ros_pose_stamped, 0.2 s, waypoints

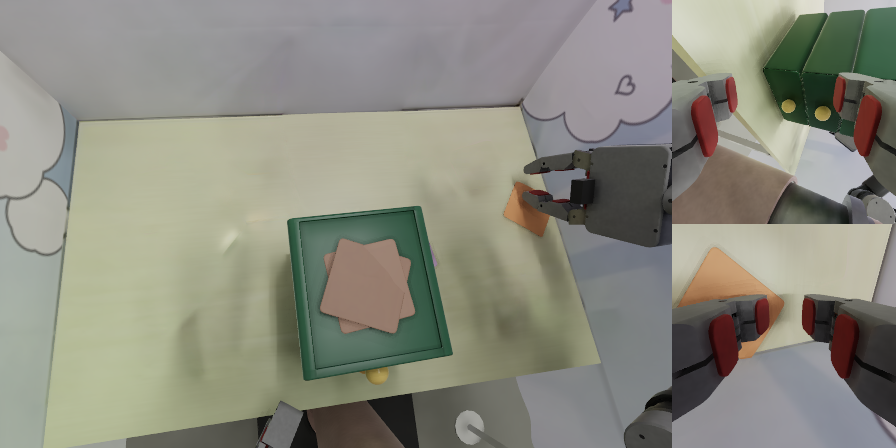R 506 -422 42, 47 1 -88, 88 2 47, 42. L 139 136 91, 75 -50 -44, 36 -24 90, 106. Camera 285 102 629, 26 -14 -95, -11 -99 12
right_pose: {position: {x: 0.5062, y: -0.4218, z: 0.0417}, orientation: {x: 0.680, y: 0.691, z: 0.174, w: 0.172}}
right_gripper: {position: 0.0419}
left_pose: {position: {x: 0.1392, y: 0.1358, z: 0.0910}, orientation: {x: 0.747, y: 0.400, z: 0.251, w: 0.468}}
left_gripper: {position: 0.1060}

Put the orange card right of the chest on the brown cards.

right_pose: {position: {x: 0.5064, y: -0.4219, z: 0.0399}, orientation: {x: 0.680, y: 0.691, z: 0.173, w: 0.172}}
right_gripper: {position: 0.0384}
left_pose: {position: {x: 0.1362, y: 0.1352, z: 0.0893}, orientation: {x: 0.748, y: 0.402, z: 0.247, w: 0.467}}
left_gripper: {position: 0.1058}
